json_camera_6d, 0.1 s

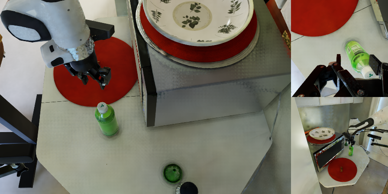R -162 -43 790, 7 49 87, 94 26 -22, 59. Camera 917, 0 -45 -89
{"arm": {"position": [-0.162, -0.043, 0.790], "rotation": [0.330, -0.834, 0.443, 0.941, 0.257, -0.218], "gripper": 0.059}}

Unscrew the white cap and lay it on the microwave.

{"arm": {"position": [-0.149, -0.020, 0.749], "rotation": [0.474, -0.783, 0.403, 0.880, 0.408, -0.243], "gripper": 0.058}}
